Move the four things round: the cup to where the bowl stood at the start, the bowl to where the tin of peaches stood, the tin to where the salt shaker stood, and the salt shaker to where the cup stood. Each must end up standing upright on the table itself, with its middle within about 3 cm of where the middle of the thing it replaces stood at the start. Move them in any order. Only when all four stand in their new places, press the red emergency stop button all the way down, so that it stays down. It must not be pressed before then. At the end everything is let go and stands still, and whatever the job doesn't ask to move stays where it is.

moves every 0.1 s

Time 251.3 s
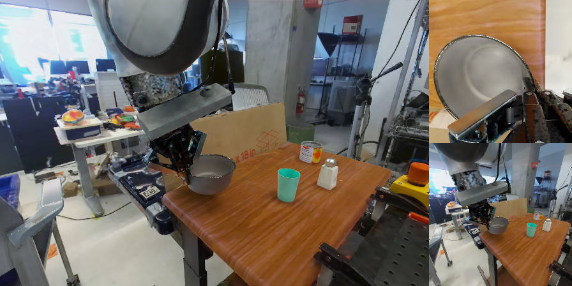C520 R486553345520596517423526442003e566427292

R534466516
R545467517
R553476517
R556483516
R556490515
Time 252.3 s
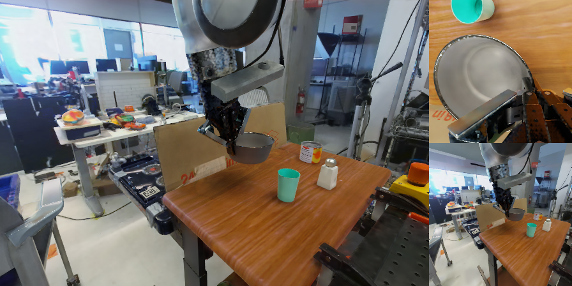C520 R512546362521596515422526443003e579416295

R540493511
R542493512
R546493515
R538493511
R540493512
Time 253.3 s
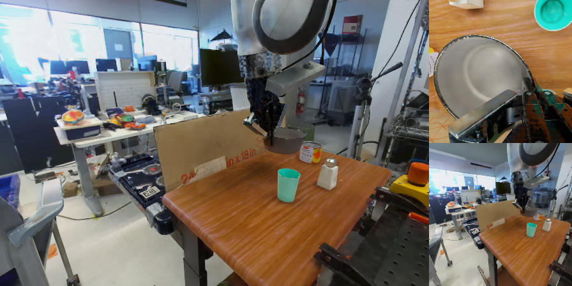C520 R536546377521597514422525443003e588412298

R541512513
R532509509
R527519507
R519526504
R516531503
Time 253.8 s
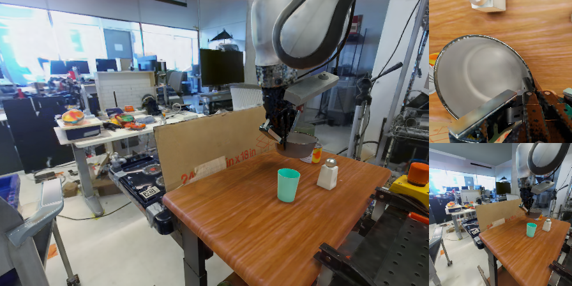C520 R546552382520597515422525443003e589413301

R513527502
R510524501
R507519501
R505516501
R504514501
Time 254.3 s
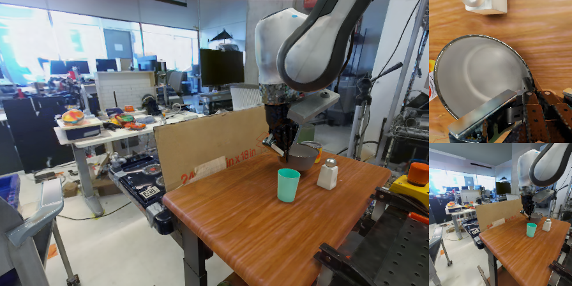C520 R548561382520597515422525442003e587417305

R504512501
R504509502
R503508502
R502508502
R502509502
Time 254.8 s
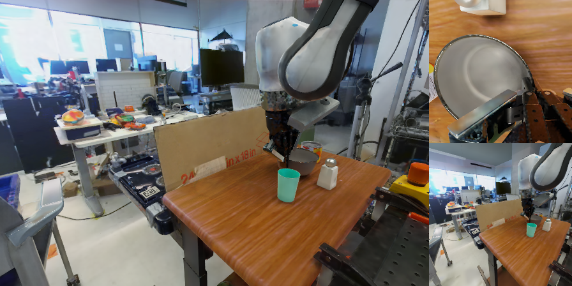C520 R549564382520597514423525442003e586419306

R502509502
R502507502
R502504502
R502501502
R502500502
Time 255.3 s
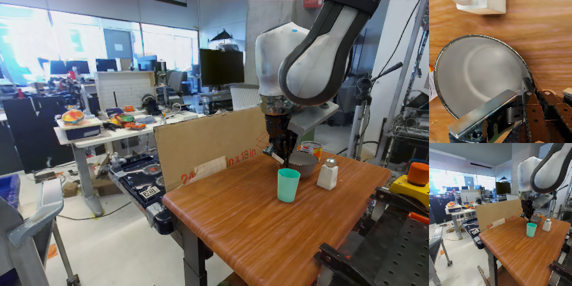C520 R549566383521597515423526441003e585420307

hold
hold
R500500498500500500540
R499501497499500501540
R499500497499500501540
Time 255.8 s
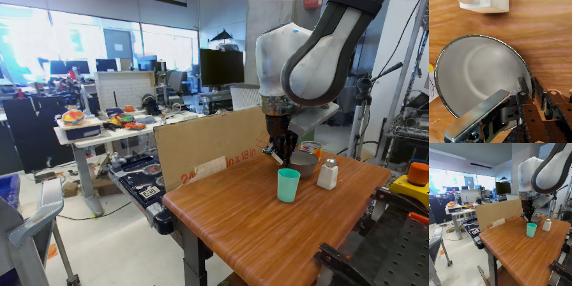C520 R549566383521596516423526442018e585420307

R499500498499500500532
R500500499500500500523
R500500499500500500515
R500500499500500500506
hold
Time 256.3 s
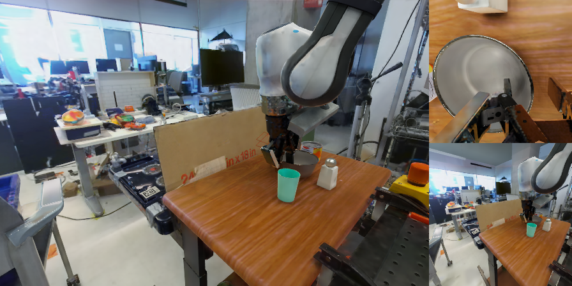C520 R549566383521597516423526442046e586420307

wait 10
R498489497
R496479496
R492460490498500502500
R490444483496501504500
R492445468493501507500
R495452457490499509500
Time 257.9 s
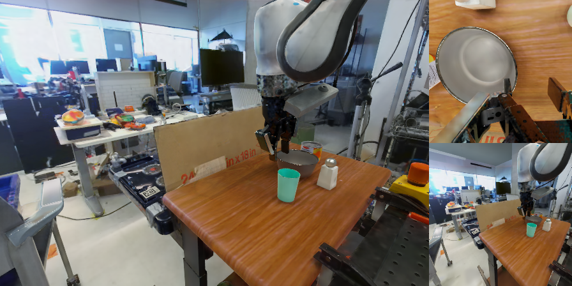C520 R543555380515598515421521442046e590414302

R500463452489498509500
R504477452490498508532
R506487456491498507532
R505494462492498506530
R504496470494498505520
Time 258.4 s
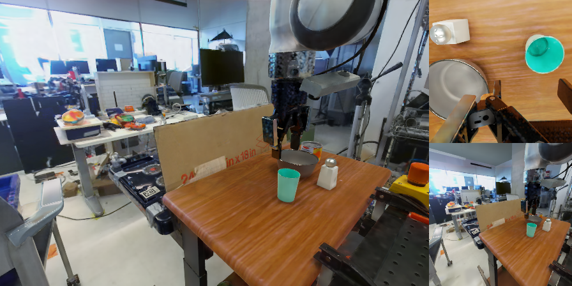C520 R543549364506600505420508441070e597407296

R503496477496498505512
R502496485497498505500
R502497488497498504500
R502499491498498504500
R501500492498498503500
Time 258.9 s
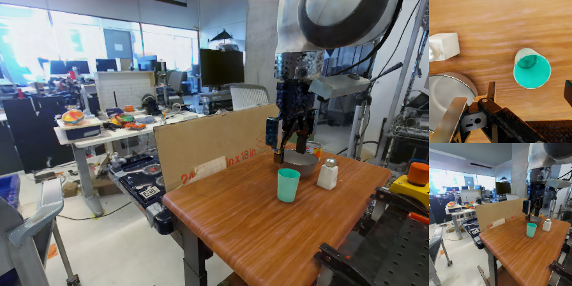C520 R543550359503600502420504441078e599405294

R500501492498499503500
R500501492498499503500
R500501494498498503500
R500499496499498503500
R501498499499498503500
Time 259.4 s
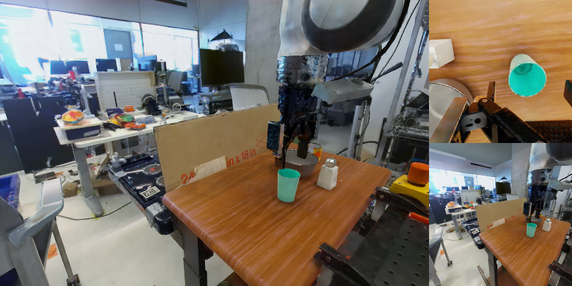C520 R543551357502600501420502441078e599405294

R501497500499498502500
R501496500
R500496500
R500496500
R500496500
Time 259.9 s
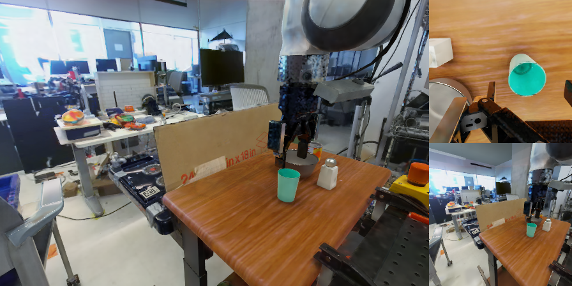C520 R543551357501600500420501440078e599405294

R500497500
R501499499
hold
hold
hold
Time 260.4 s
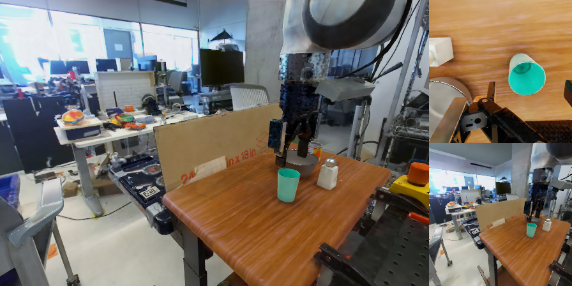C520 R543551357500600500421500439078e599405294

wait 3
R498509502
R496518503
R496531503
R496541504
R495537505
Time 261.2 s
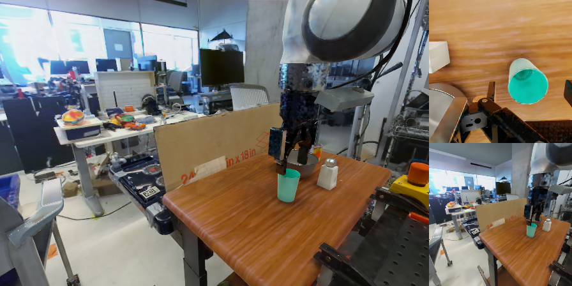C520 R543556356500600499421500439078e598407296

R497533504
R498527504
R497519506
R497513507
R497509508
